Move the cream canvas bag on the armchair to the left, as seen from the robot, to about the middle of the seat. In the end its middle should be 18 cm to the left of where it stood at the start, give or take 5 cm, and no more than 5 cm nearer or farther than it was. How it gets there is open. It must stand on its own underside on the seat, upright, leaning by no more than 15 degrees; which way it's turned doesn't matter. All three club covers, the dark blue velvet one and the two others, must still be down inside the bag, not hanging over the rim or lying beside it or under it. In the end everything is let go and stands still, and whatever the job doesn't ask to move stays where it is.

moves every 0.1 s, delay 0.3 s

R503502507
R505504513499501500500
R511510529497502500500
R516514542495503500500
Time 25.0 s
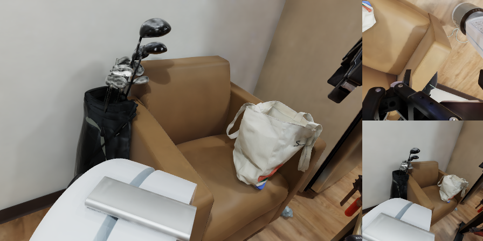C534 R574539340480597510448498414088e695446291

R521519557494503500500
R524523565494504500500
R525526569494504500500
R526527570493504499500
R525528569493503499500
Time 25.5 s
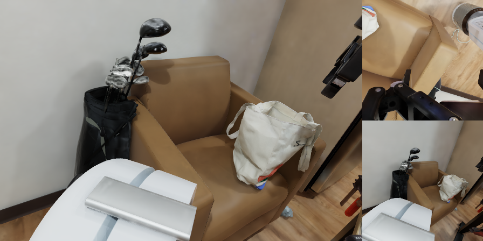C534 R579543353480598505444492418088e691444294

R524527570493503499500
R522527571494503499500
R521527573493504499500
R520529573493504498500
R519531573493504499500
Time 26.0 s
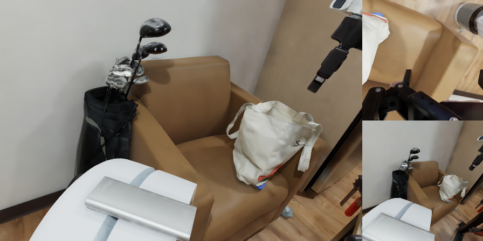C534 R590553377479598497439484423088e681439304

R517533573492504499500
R517535572492504499500
R517538571492504499500
R517541569491503499500
R515543564491503499500
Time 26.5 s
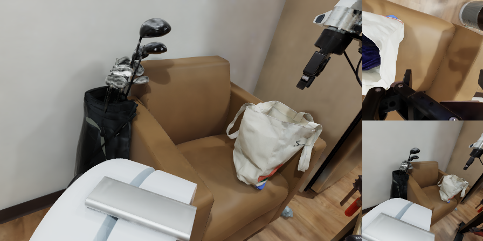C534 R600564401480597490433478429088e666438322

R513544561491503499500
R509544551492502499500
R505543542493502500500
R500538529495500500500
R497532519497499501500
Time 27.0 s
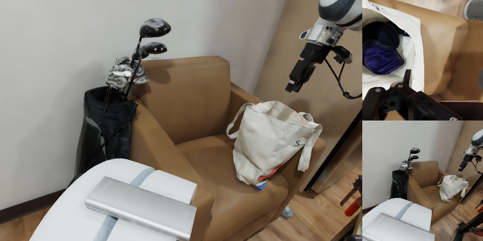C534 R606577421480596483429474435088e651443340

R494522510
R493514506
R494506505
R495501505
R496499506
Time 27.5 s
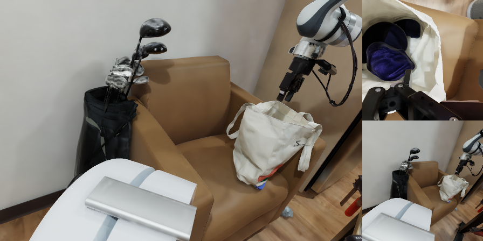C534 R608591428481596478428471437088e642451354

R497498505
R498498505
R499500503
hold
hold
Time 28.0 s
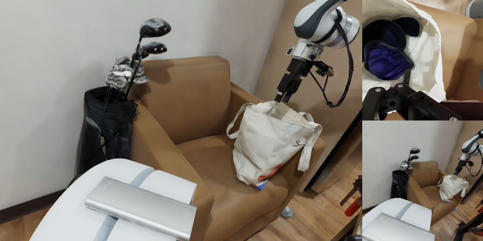C534 R607592429480596478428471437088e641452355

hold
hold
hold
hold
hold
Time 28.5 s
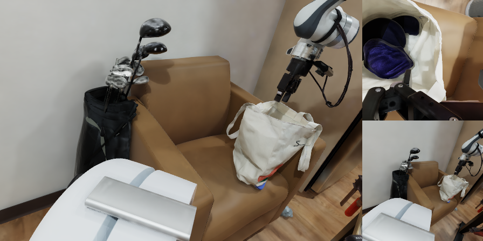C534 R607592430479595478429470437088e641453356

R498509499
R495518497
R494527495
R494532494
R494533494
R495532494
R495531495
R494531495
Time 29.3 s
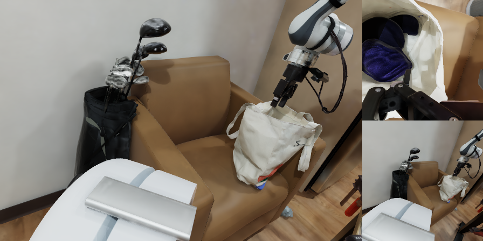C534 R604598428479595478429470437088e639455358

R495528496
R495525497
R497519499
R497514500
R498507501500500499460
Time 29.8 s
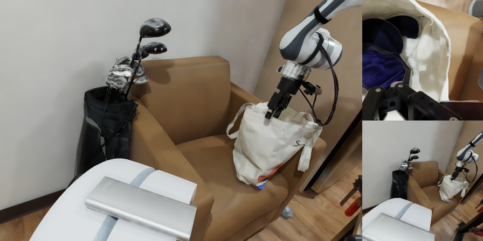C534 R602610425479595478428470437088e635460362

R499503501500500499460
R500500501501500500460
R500499501501500500460
R500499500500500500460
R500499499500500500460
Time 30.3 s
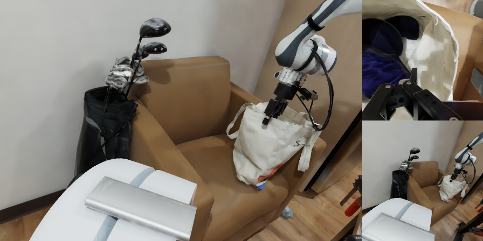C534 R601615425480595478428470437069e633463364

R500499499500500500460
R500499499500500500467
R501499499500500500478
R501499499500500500488
R501499500500500500491
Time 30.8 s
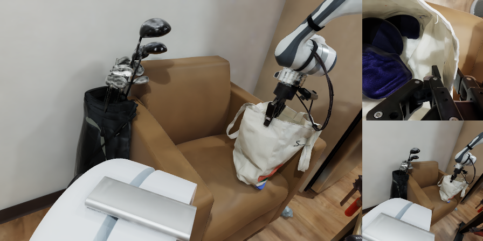C534 R601615425480596478428471437012e633463364

R502499500500501500491
R502499500500501500491
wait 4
R501494500
R501489500
R499480498
R497471497
R494466495
R492464492
R494470491
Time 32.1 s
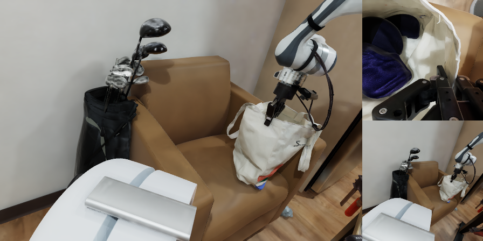C534 R601614425479595479428470437008e633463364

R496478490
R498485491
R499490492498498498492
R499491493498498497492
R498491494499499498492
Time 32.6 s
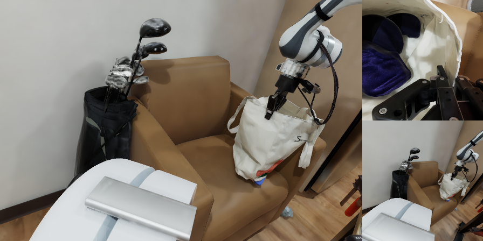C534 R599607426478595480428470437008e635459361

R497491495
R497493497
R499495498
R501498499
R502500500
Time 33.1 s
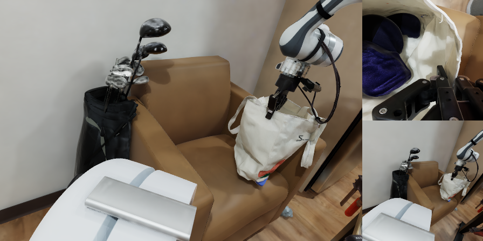C534 R598605424480596479428471437008e635458359

R502502500
R501502500
hold
R499501501
R499501502
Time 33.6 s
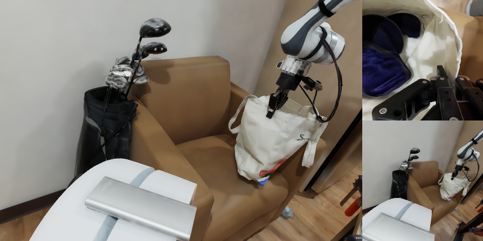C534 R599604423480596478428471437008e635457358

R499501502
R499501502
R499501502
R491499497
R484498493501499499492
R471496485
R462495480502500499492
R459494478503501499492
R459495476504501499492
R461495475504501499492
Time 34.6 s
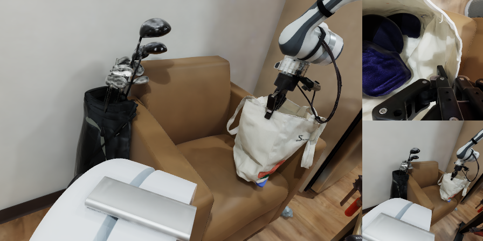C534 R595604421481596478428471437008e634457357

R465496476504501499492
R465498476503501499492
R464499476503501499492
R466500477503501499492
R465505478504501498492
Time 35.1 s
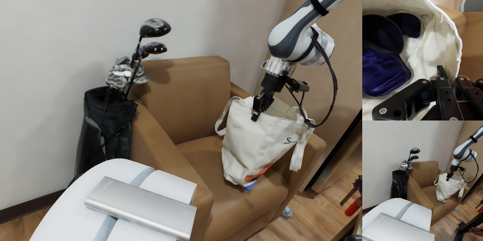C534 R579603412481596481428473435008e630456352

R465511478504501498492
R472519483503501499492
R480527489
R490531497
R496530503
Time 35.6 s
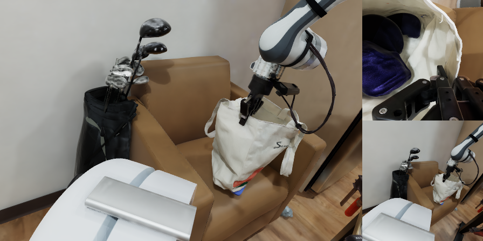C534 R564603402482597484428476434008e625457348

R496525506
R494520506
R493515506
R492513505
R493510505500501501540
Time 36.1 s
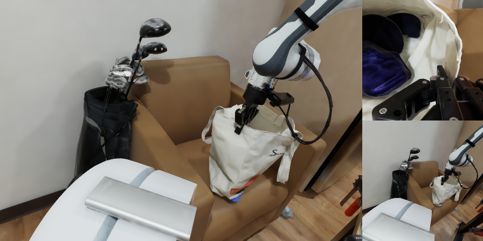C534 R563610400484598485428478434008e622460349

R494509505500501501540
R494508504500501501540
R497510503500501501540
R498511501500501501540
R499511501500501501540
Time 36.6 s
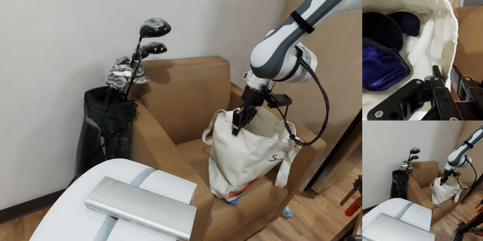C534 R562611401484598485428478434025e621461350

R499510501500500500538
R499507501500499500529
R499503501500499501519
R498499501500499501510
R499498501
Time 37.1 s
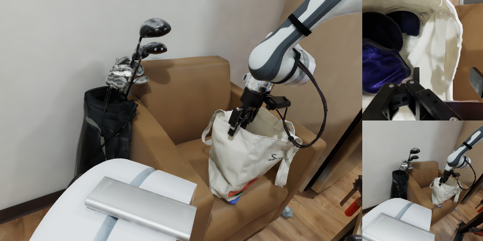C534 R562613401484598486427478435078e620462351

R500497500
R501498499
R501498498
R501498498
R501498498
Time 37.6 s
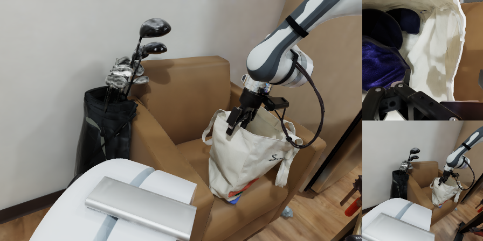C534 R561614402483597486427478435088e620462351

R501498498
R503489500
R505479501
R509460504
R514443505
R518431505
R521425503
R520435499499502498500
R519447496499502497500
R516468493499502497500
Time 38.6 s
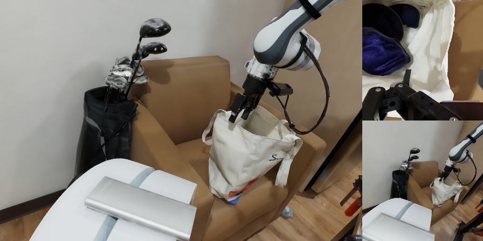C534 R562600406481597486429477434088e625457348

R512485492499502497500
R510496492499502496500
R509501493499502496500
R508501495500502496500
R506500496500502497500
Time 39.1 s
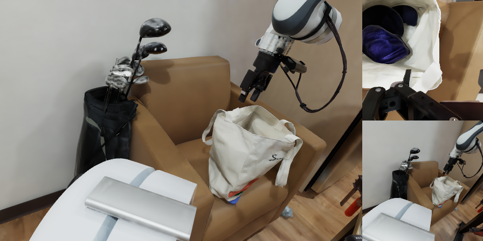C534 R565584407480597485429475434088e635449342

R505499496
R503498497
R502497498
R501497499
R501498500
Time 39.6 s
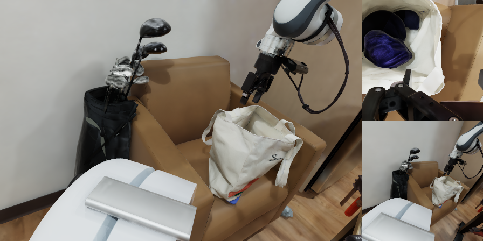C534 R566585406483597485427477435088e635448342

hold
hold
hold
hold
hold
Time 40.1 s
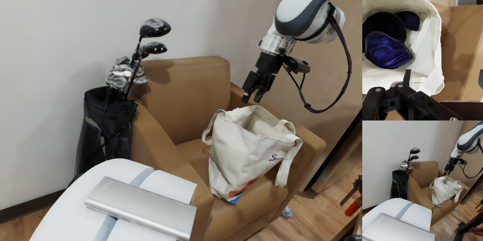C534 R567584405483597485427477436088e635448341

hold
hold
hold
hold
hold
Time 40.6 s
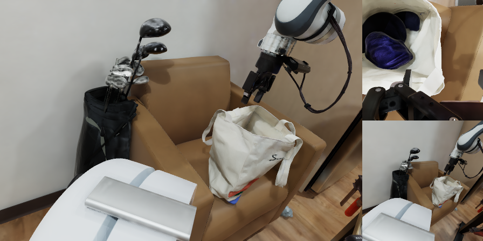C534 R567584405483597485427477436088e635448341

hold
hold
hold
hold
hold
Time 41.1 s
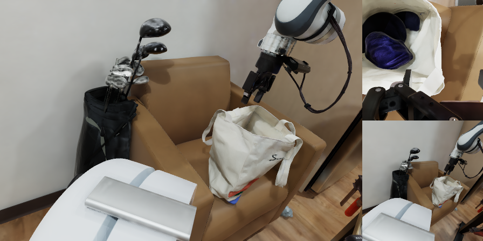C534 R567584405483597485427477436088e635448341

done
